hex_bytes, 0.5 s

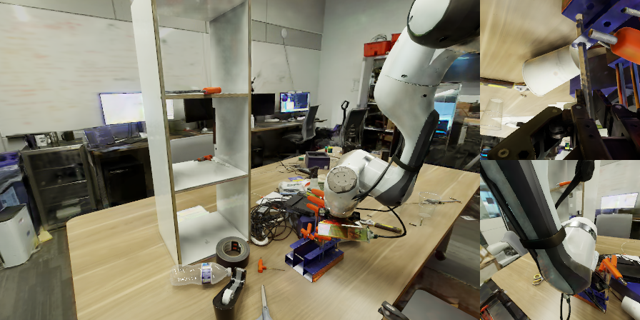R 354 465 755, 30 73 61, -92 7 37, 11. Camera 627, 0 29 96, 100 1 0

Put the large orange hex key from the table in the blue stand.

8197FB8087F67F47F5FF3
